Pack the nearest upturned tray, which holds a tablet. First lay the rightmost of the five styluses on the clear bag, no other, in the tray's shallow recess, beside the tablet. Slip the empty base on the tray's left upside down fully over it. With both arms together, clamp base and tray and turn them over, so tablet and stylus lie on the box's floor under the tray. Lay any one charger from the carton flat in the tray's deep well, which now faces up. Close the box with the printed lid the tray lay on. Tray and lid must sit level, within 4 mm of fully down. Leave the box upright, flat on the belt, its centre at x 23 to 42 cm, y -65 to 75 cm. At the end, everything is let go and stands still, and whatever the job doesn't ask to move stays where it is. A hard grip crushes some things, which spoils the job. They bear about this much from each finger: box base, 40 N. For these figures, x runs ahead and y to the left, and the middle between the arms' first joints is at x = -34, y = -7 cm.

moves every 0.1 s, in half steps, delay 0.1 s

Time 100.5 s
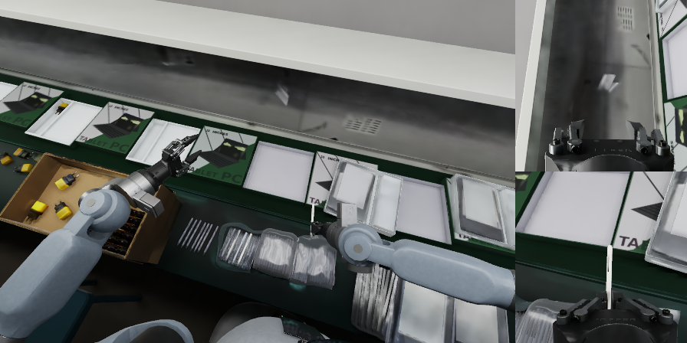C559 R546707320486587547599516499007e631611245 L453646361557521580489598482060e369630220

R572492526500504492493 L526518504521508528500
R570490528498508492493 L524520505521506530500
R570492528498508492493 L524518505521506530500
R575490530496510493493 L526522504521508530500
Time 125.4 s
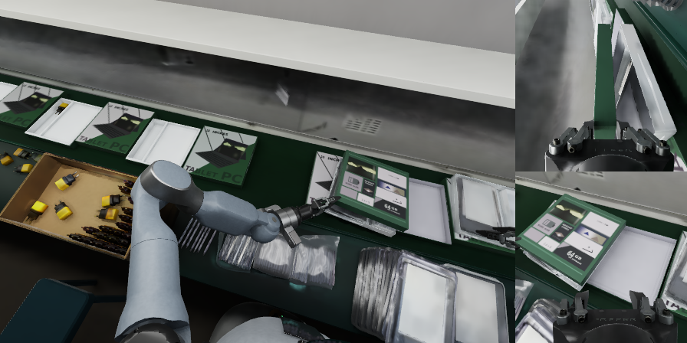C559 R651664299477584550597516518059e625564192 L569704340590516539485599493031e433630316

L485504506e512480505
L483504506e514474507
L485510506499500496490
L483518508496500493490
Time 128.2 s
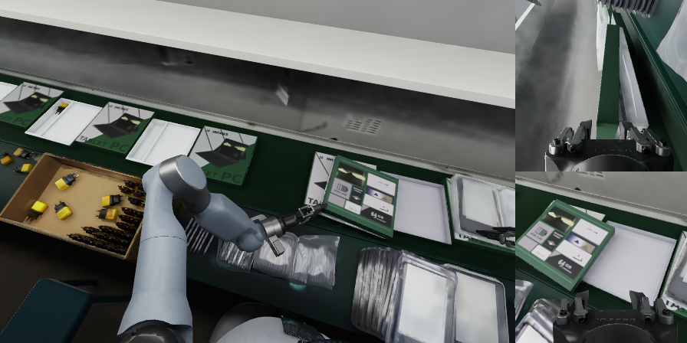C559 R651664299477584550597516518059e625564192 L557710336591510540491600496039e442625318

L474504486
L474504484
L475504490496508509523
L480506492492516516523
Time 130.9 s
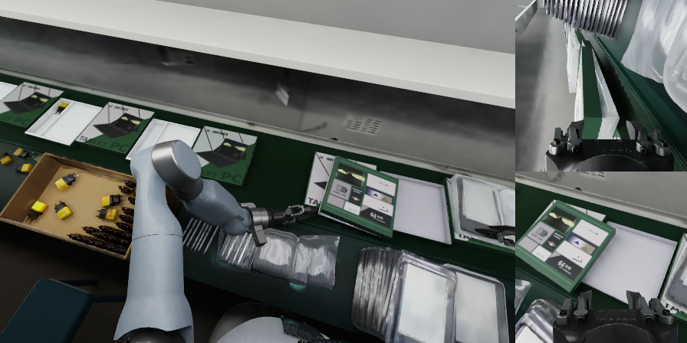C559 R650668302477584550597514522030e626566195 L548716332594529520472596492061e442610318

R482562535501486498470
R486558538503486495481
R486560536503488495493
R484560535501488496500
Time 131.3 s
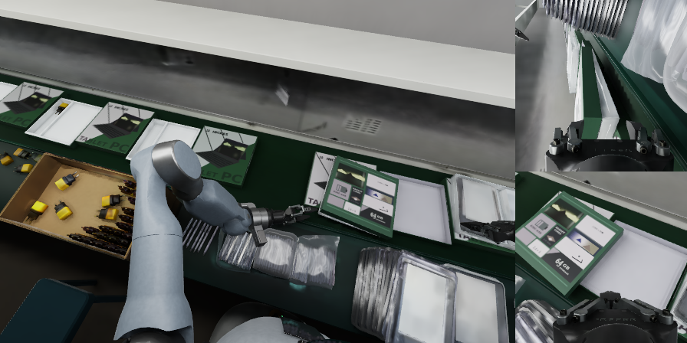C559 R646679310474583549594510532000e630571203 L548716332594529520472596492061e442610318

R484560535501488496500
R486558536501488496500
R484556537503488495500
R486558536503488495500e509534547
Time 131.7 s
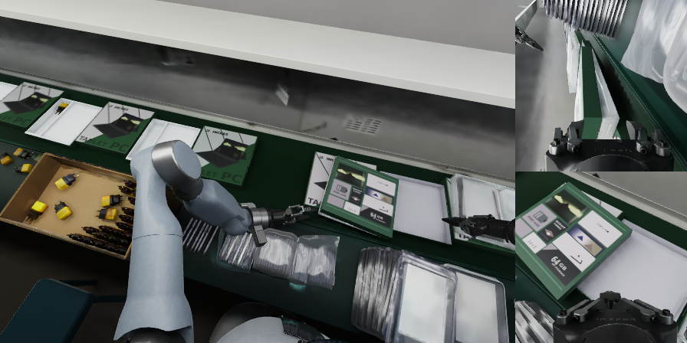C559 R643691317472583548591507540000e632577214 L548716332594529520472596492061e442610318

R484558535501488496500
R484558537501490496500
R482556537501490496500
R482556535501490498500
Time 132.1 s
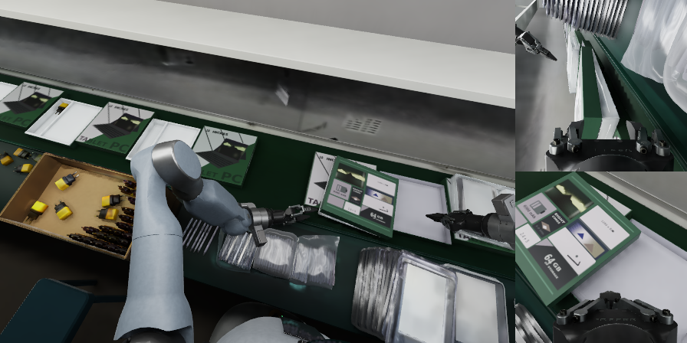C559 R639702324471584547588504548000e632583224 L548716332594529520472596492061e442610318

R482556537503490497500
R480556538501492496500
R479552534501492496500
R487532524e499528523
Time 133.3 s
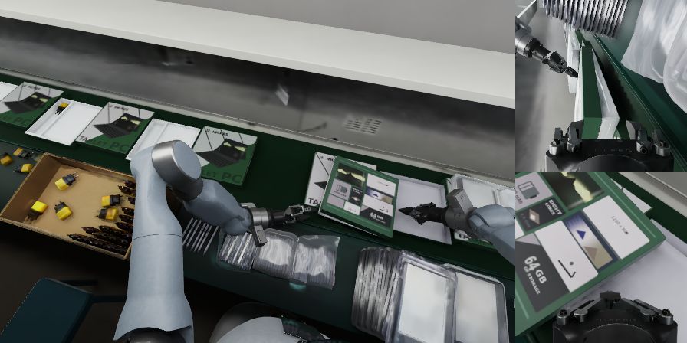C559 R630720337469584546584501555000e630595241 L548716332594529520472596492061e442610318

R489500505
R489500505
R489498505
R490498502
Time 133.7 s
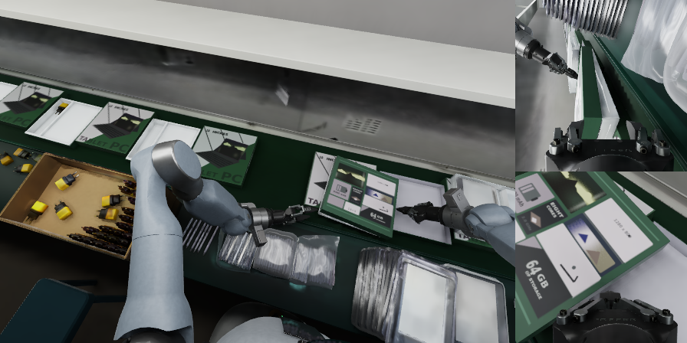C559 R628720337469584545584501555000e630594241 L548716332594529520472596492061e442610318

R493498504
R493498504
R495498503
R497498503
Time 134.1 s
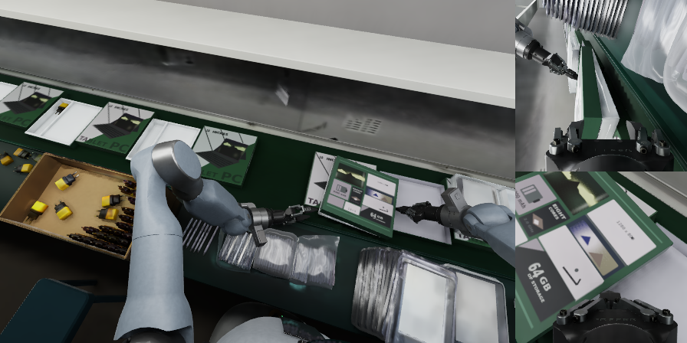C559 R627720337469584545584501555000e630594242 L548716332594529520472596492061e442610318

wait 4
R497498503
R495498503
R493500504
R490500502
R490500502
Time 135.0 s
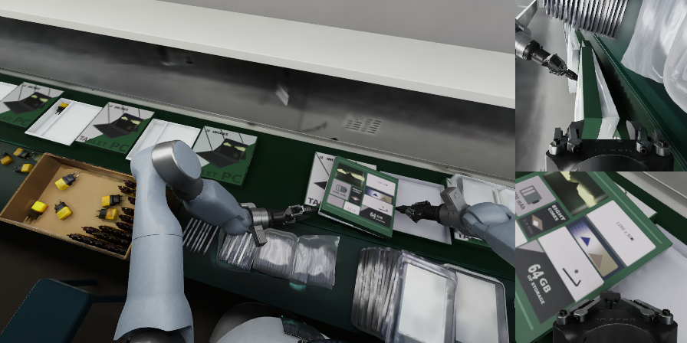C559 R627720338470584546584500554000e630594242 L548716332594529520472596492061e442610318

R488500503
R488500503
R488500503
R488500503
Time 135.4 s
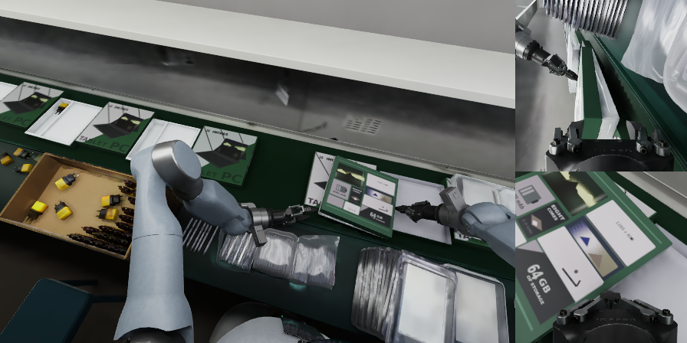C559 R627720338470584546584500554000e629594242 L548716332594529520472596492061e442610318

R488500503
R494500499
R496500499
R496500499
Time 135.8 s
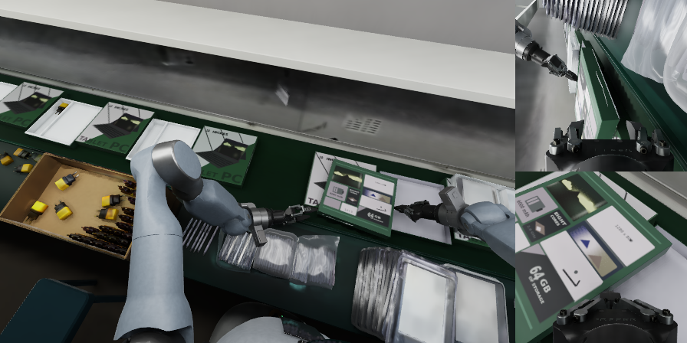C559 R626720339470584546584500554000e630593241 L548716332594529520472596492061e442610318

R496500499
R511484485
R528468471500502502500
R543456463499508502540
R546456460498510500540
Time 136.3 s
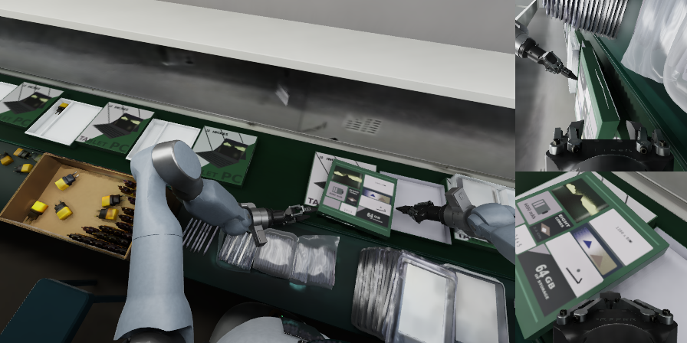C559 R629715334469583546584502554007e631590237 L548716332594529520472596492061e442610318

R538452462498510500540
R536452461497510503534
R533452459497510503521
R534450461498512500512
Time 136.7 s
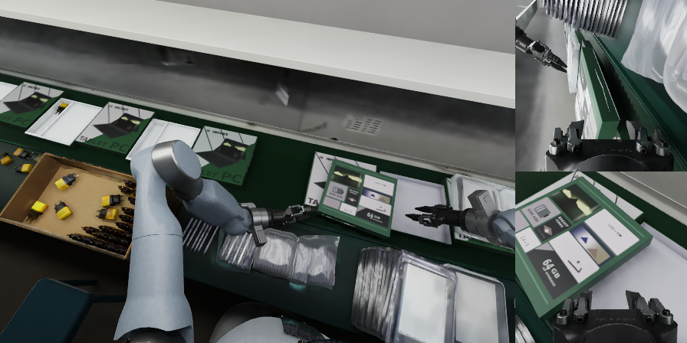C559 R635705327470583546587505549057e633585226 L548716332594529520472596492061e442610318

R532450460499512502500e512484429
R530450462499512502500e512490429
R530450462497514503500
R526448463497512503500
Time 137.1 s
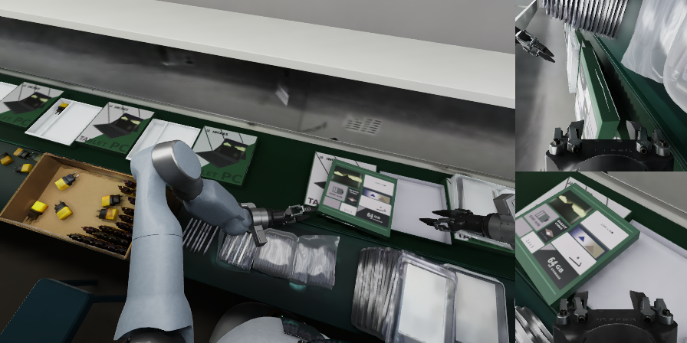C559 R639694320472584547591507541060e634582213 L548716332594529520472596492061e442610318

R526448461499512504500
R527450459499514504500
R528452461499514502500
R526448463499512502500
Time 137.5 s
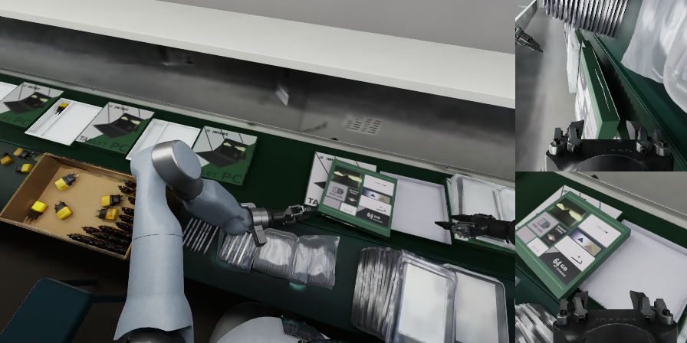C559 R643684313474583548594510534060e634579202 L548716332594529520472596492061e442610318

R524448461497512505500
R526450461497514505500
R526450463499514502500
R524450461499514504500
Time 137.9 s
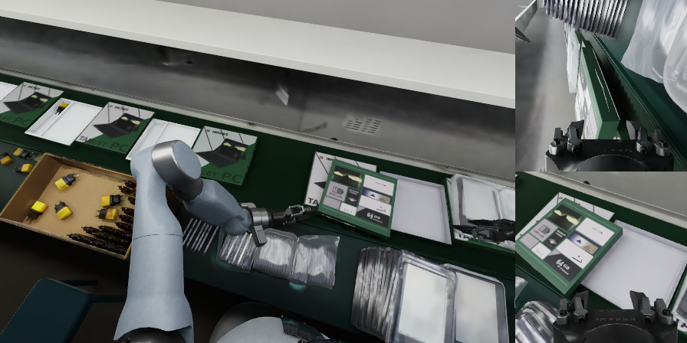C559 R647673306475584549596513526060e631574193 L548716332594529520472596492061e442610318

R522448462499512504500e472458476
R524450461497512503500e466446486
R519470475498508500500
R512494489
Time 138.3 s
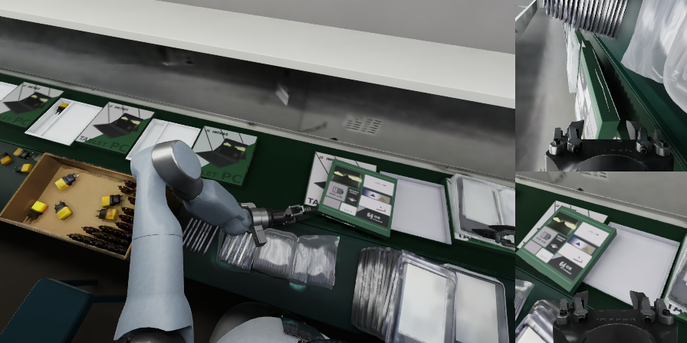C559 R650663300477583550597516519060e627569188 L548716332594529520472596492061e442610318

R505506495
R505504497
R505504497
R505504497
R505502497
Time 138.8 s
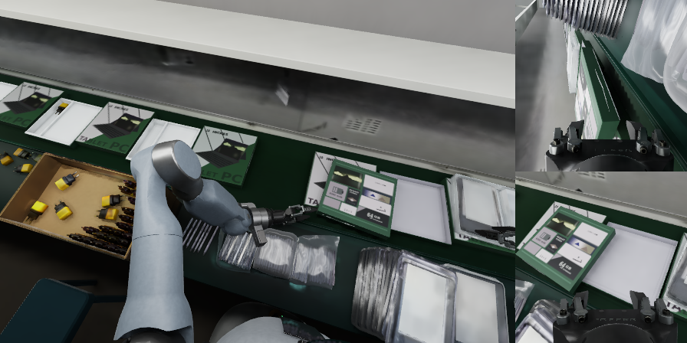C559 R650664299476583550597516519060e627568188 L548716332594529520472596492061e442610318

R506500499
hold
hold
hold
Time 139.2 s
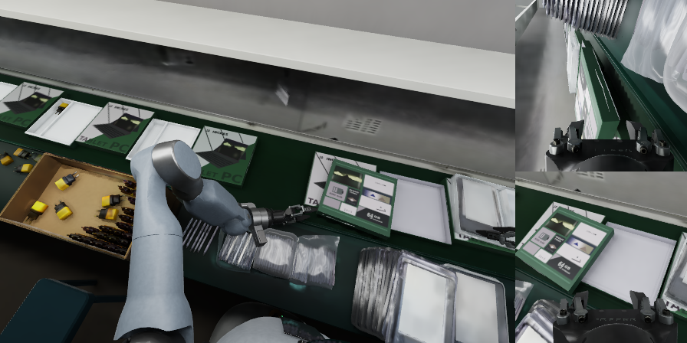C559 R651664299477583550597516518060e627568188 L548716332594529520472596492061e443611318

hold
L514512515
L528524530502502500500
Re488476519 L546524528
Re485470524 L553520522
L548512511
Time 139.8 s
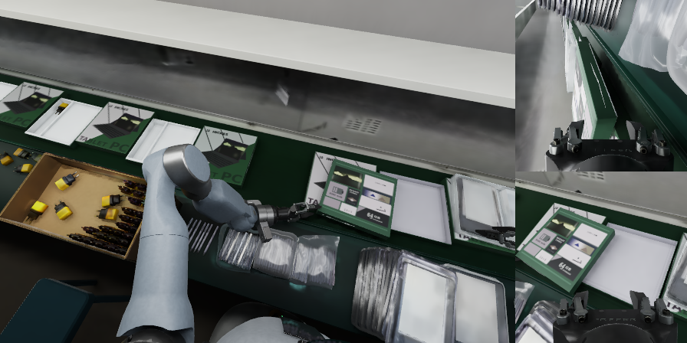C559 R651664299477583550597516518060e626567189 L556720336594529519472596493061e448615319

L535510510
L520510508
Re486476520 L515506505e498514500
Re485474522 L509504502e490510500
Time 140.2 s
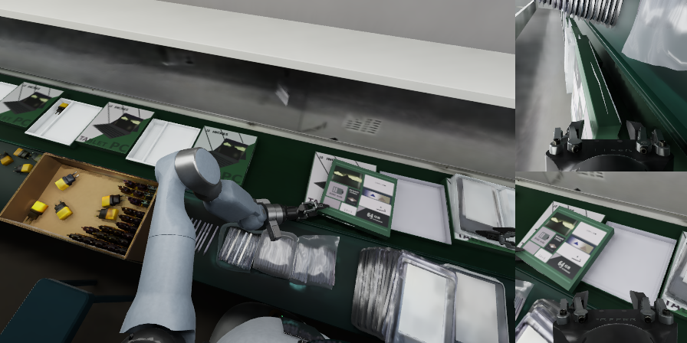C559 R651664299476583551597516518060e625565190 L562722338594529519472596494061e452618319

L505500503
L500498502500500500460
L498496500500500500460
L498492500501500496467
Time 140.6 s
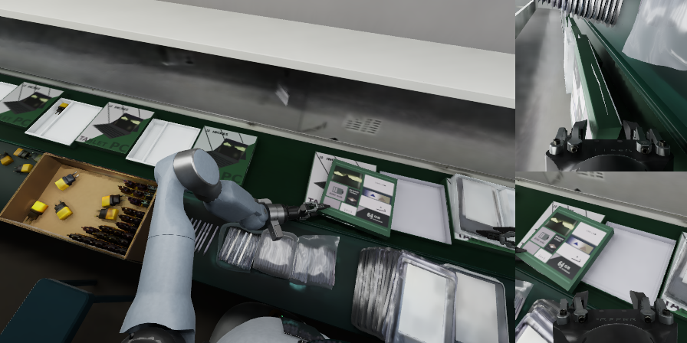C559 R651664299477583550597516518060e624563193 L562721338594528519472596494043e451619319

Re489484515 L498490500501500494477
Re489484515 L498486500502500491477
L498484500502500489478
R481482507488502511500 L499476502500498492460
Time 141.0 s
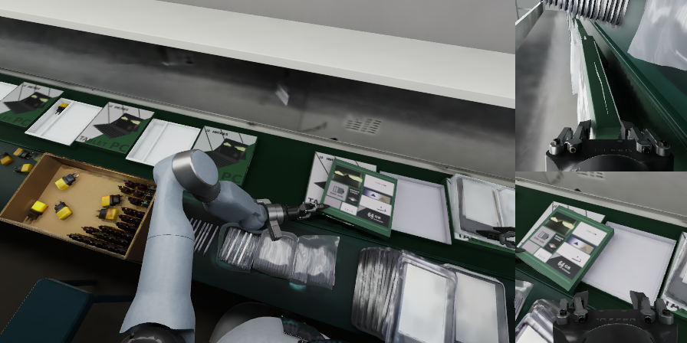C559 R651664299477583550597516518060e622561196 L562719338595523519478597495040e450619319

R464464515476504522500 L497468503501498496461
R458454522479506524500 L494448501503500493462
R454466515481510525500e469466575 L494434499503502493463
R447484500487512530500e471472560 L487430499502502491465
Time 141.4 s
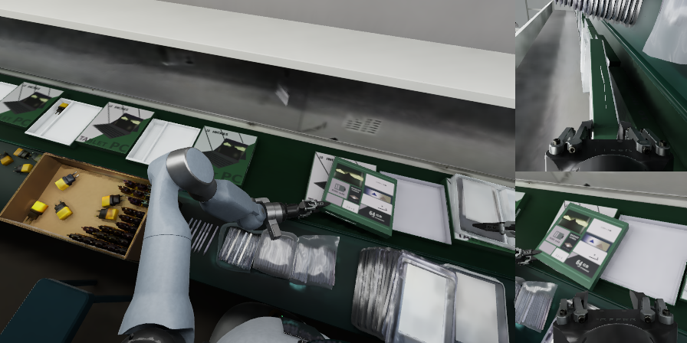C559 R641657301462584539592537510060e620558204 L562711338596519520481598496034e446617319

R449498492489512531500 L483430498504504489467e459470493
R448514479494512534500 L473430498506506484468
R446518480498512535500e503504514 L472420505511506479468
R445524476501512537500e504506516 L458436506515508476468
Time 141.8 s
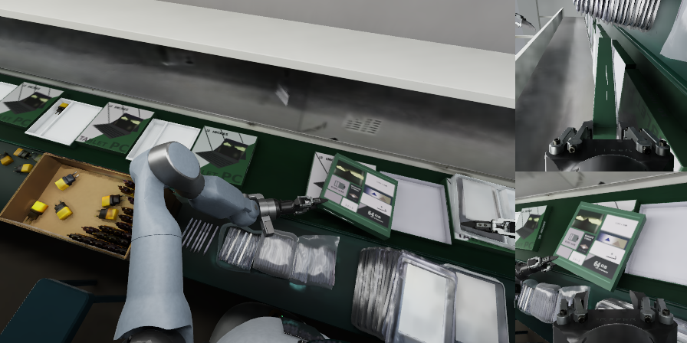C559 R630657299446574540581559500060e620557208 L556700337598511517489599500033e439613318

R450530473502512534500 L446460505514510474490
R450530473503512538500 L440472498511512477490
R450526471503510538500e522526499 L440472490508516482490
R454522470502510536500e519524504 L445462478505520485490e454510488
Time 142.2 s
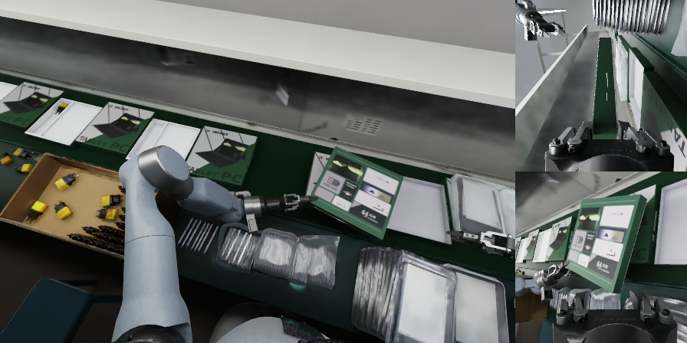C559 R620662294432557546563578496060e624562207 L544695335600496506503600508033e432615316

R457524465501510537500 L451460475503522487490e449506485
R460520462503512538500 L457456473499520488490
R464516459502512536500 L462452470499522488490
R472506451504514536500 L461450464498524492490
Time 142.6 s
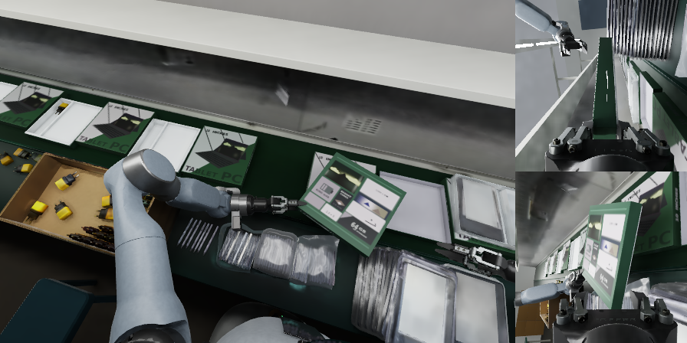C559 R612666286423537552540591493060e629569203 L535690327599491489510599506033e425616314

R481496447506516534500 L461450466499524494490e450492479
R483490446507520531500 L465448463499522494490e441498475
R480482449509522529500e503512442 L467448465496522493490
R466490479507516519500e502512448 L473450463495522495490
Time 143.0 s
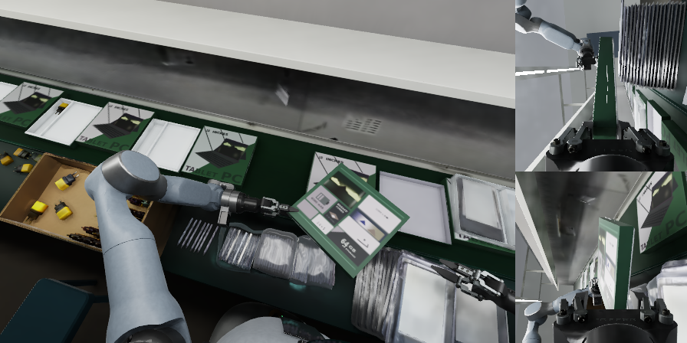C559 R608664275424517563517598494060e631574196 L526684317595490472511599501032e417614311

R462496511504510509500 L479454472497518495490e467494483
R464494523503506505500 L482462477497514497490e460504481
R480498513 L491470490497506495490
R493500504e502508481 L495472489499506494490
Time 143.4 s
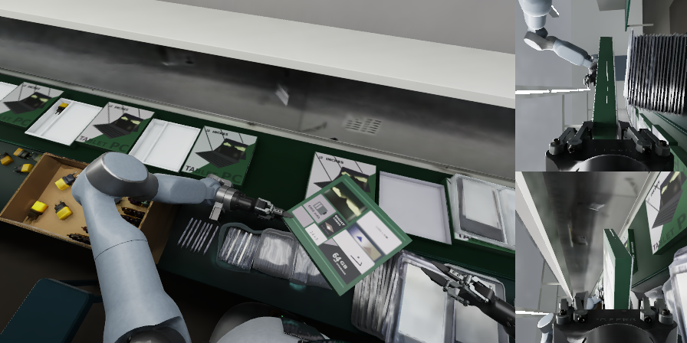C559 R601663277426512566511599495060e632576190 L522680312592490462510599498032e413613309

R503500503e499506480 L493470487499508494490
R502498501 L493468489499508496490e479502489
R504498501 L494472491497506497490e476506487
R504500499 L496472493497504495490
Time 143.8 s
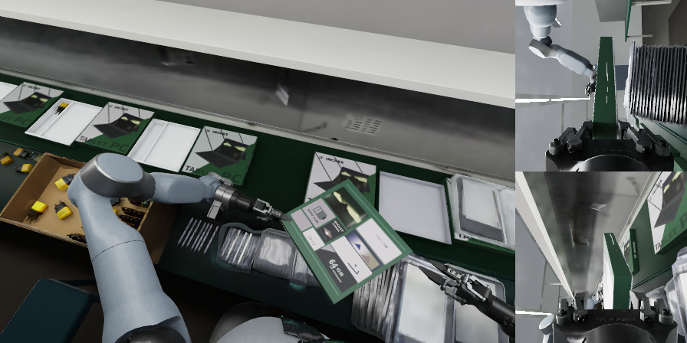C559 R601663277426511566512599496060e632577188 L520678309590490457510599498032e411613308

L498474490497506495490
Re501506487 L496472491499506494490
Re501508485 L497474495499504496490
L500478500e488502493
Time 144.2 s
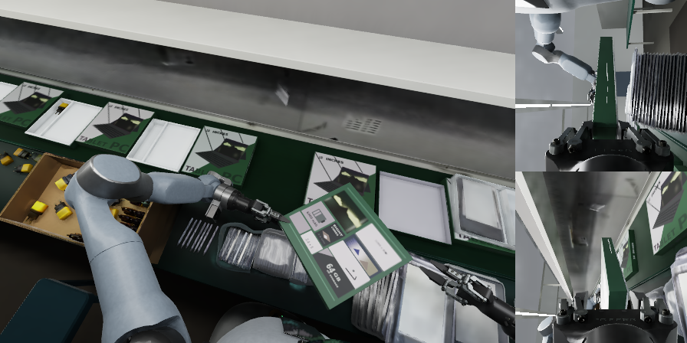C559 R602663277427512567512599496060e632577187 L519676307588490453509599496032e410613307

L502480501e488504495
L502482501499498494490
L504482501499498494490
L502482501
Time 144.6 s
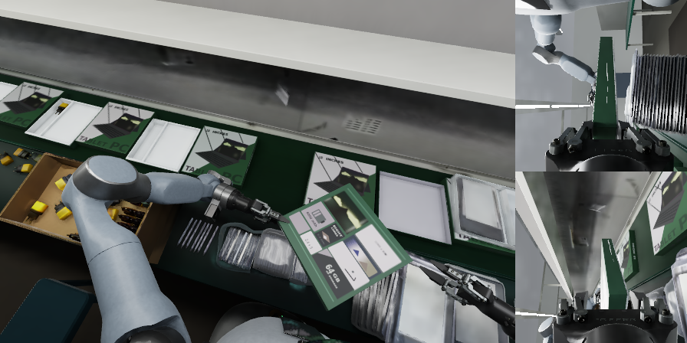C559 R602663277427512567512599496060e632577186 L519675307588489454510599496032e409613306

L502486501
L500492502
L500494502
hold
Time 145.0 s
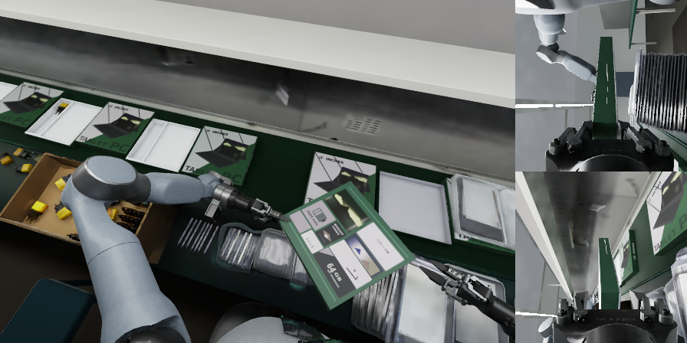C559 R602663277427512567512599496060e632578186 L519674307588488454511599496032e409613306

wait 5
R479506515 L503498503
R458510531501500498500 L503496505500502500490
R448504539 L504496509
R450504541 L502500510
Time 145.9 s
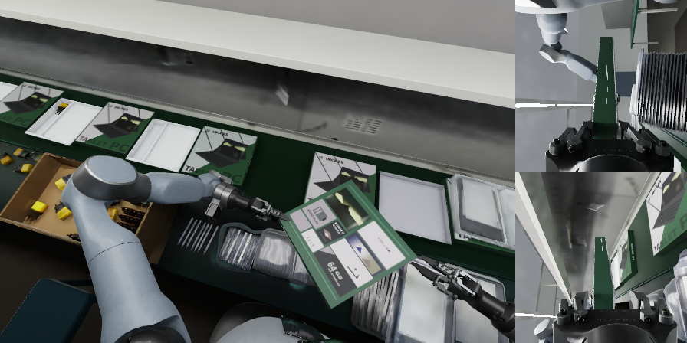C559 R596665282427513567513599496060e633580186 L520673308588487454512599495032e409613306

R459504534 L502504510
R467502526 L502504508
R479500517e504502518 L501504504
R486500511e503496520 L500504502
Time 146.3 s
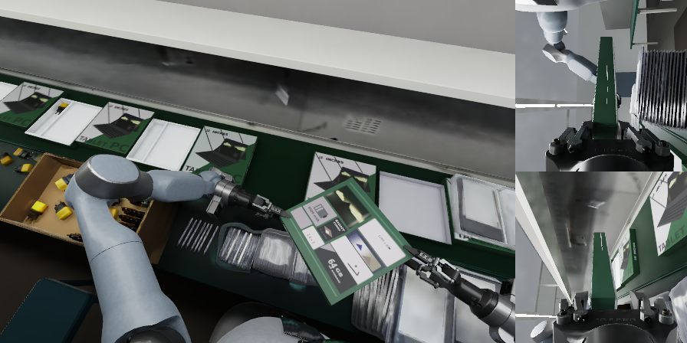C559 R589666288427512567513599496060e634583186 L520673310588487454512599496032e410613307

R493502506 L500504500e495512497
R497500503 L500504500e493512497
R499500502500500500460 L500506500
R500500502500500500460 L500508498
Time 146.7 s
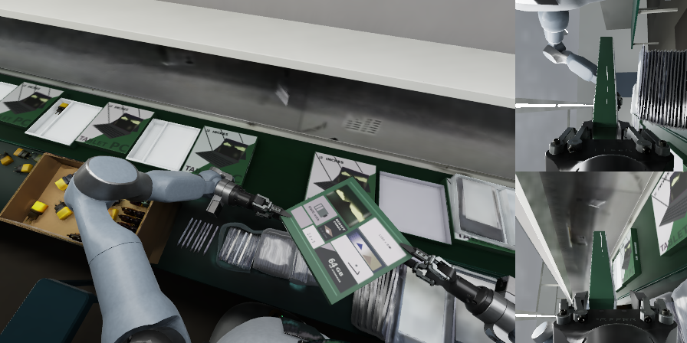C559 R588666288426512567513599496051e634582188 L520672310588487453512599496032e409614307

R500500502500500500469e500496510 L500506498
R502502500500500500486e500496510
R502502500500500500487
R502500501500500500487
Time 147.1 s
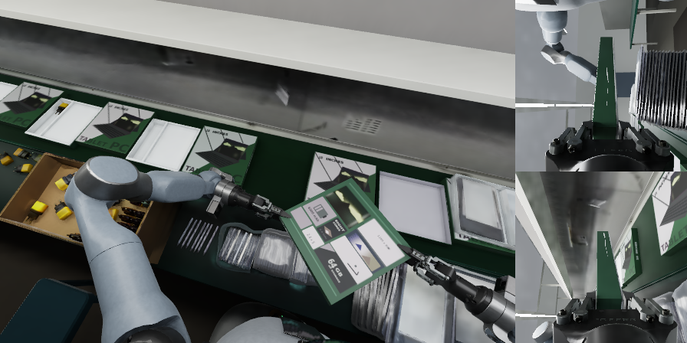C559 R588666289426512567512599496034e635583188 L520673310588488453512599496033e408613306

R491482506512490497490 L492478510512496497490
R482466512522478497490 L484456518524492496490
R479458515528474495490 L481444525530488495490
R481460517527476494490e513538503 L483442523530488495490
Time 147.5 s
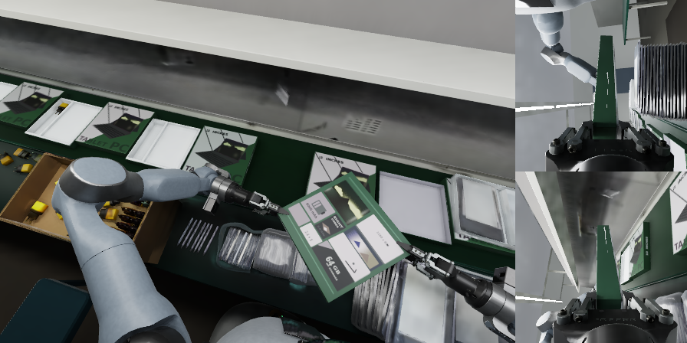C559 R584660291419505558514598511033e636588187 L517667312589492456513599509033e403610302

R480462513527478492490e511528510 L482444521530490495490
R480464513526480490490 L480444521531490493490
R480466513526482490490 L480446519531490493490
R480466513528482489490 L479446517529488493490
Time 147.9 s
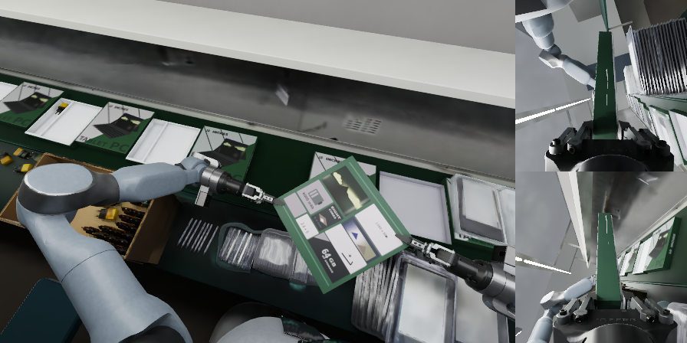C559 R580651293411500546517593532033e638594188 L513657316592497461516594530033e394605293

R480468513528484489490 L479446517531490491490
R480466513528484489490 L479448515531490491490
R478466513530486487490 L477448516533490490490
R476466512530486487490 L475446514533490490490
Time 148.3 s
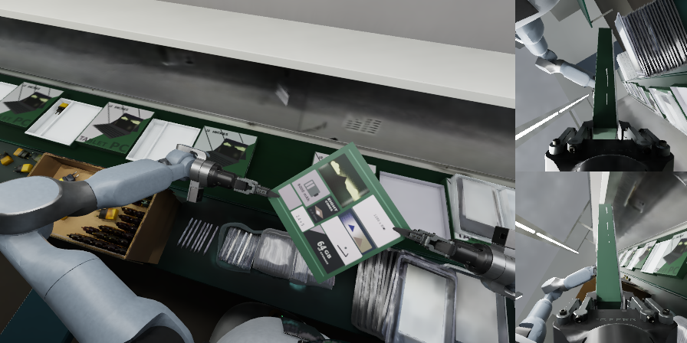C559 R576643296407498537519583553033e639595193 L509647318594499466519584551033e386605284

R476466512530488487490 L474450512532490488490
R476466512532488486490e502502516 L474450512534490488490
R476466512534490486490e502506510 L474450510535492490490
R477464514534492488490 L474448510535492490490
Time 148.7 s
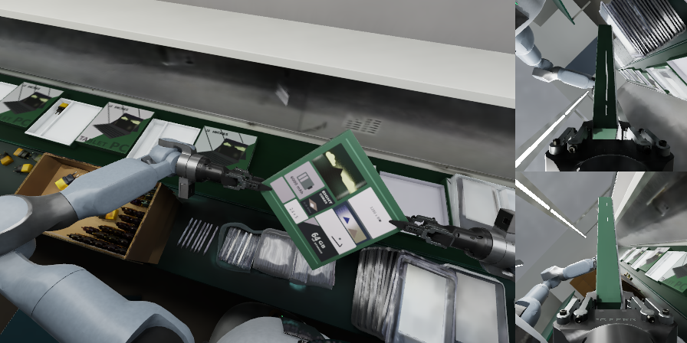C559 R571636299404500529522566572033e639593197 L504637320596500471522567571032e379607275

R475462514534492488490 L473452508534492488490
R473464515534492488490 L471454507534492488490
R473466515534492488490 L470454505536492487490
R473466515534492488490e501502512 L470452505536492487490
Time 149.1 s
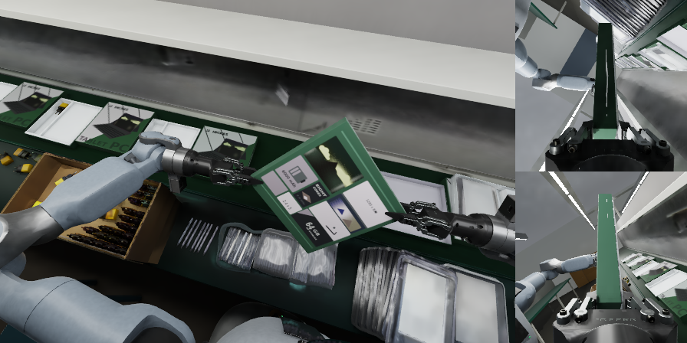C559 R566628302403501525523544587033e639592200 L498628321597499476522546586032e375610267

R472466513534494488490e502506510 L470454505536494487490
R472462513537494489490 L470454503538494489490
R470464513537494489490 L467458502537494489490
R471462515537494489490 L467458502537494489490
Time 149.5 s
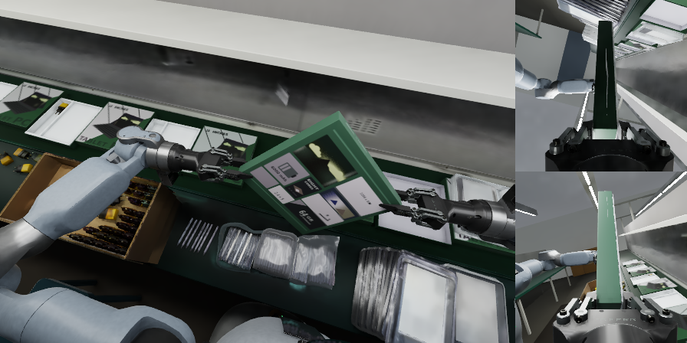C559 R560621304402503521521518596033e639591203 L492619321598497479522520596032e372615260

R471462515537494489490 L467460502537494491490
R469460516537494489490 L466460502539494491490
R469458516537494489490e497494515 L466464502539492491490
R470456513537494489490e497494515 L467466502537492493490
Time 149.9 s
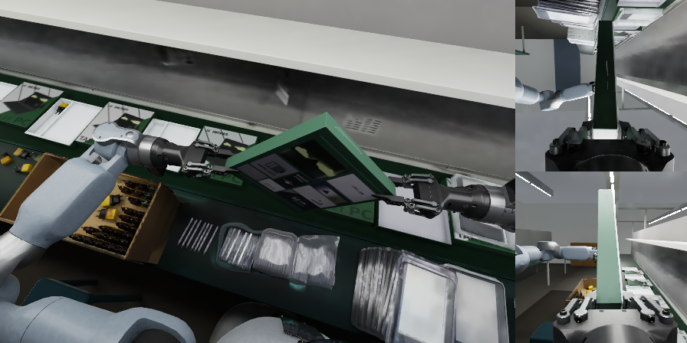C559 R554613307402506518518491598033e638588206 L485612321598497481518492598032e370619255

R470456513537494489490 L467468502537492493490
R469456516537494489490 L466470504537490493490
R466452514537494489490 L464472504535490494490
R466450514536494487490 L466472504536488496490
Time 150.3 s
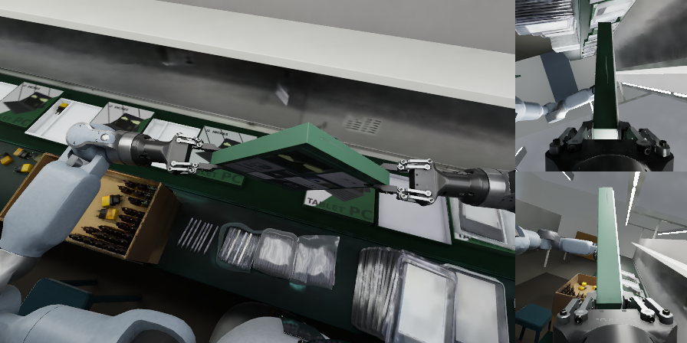C559 R547605310402510516512465593033e636585209 L478605320599496485513465593032e369625249

R466450514536494487490 L466476504536488496490
R466450512536492487490e494492520 L466476504536488496490
R466450512536494485490e496498519 L466478506534486496490
R466450512536494485490 L466478506532484497490
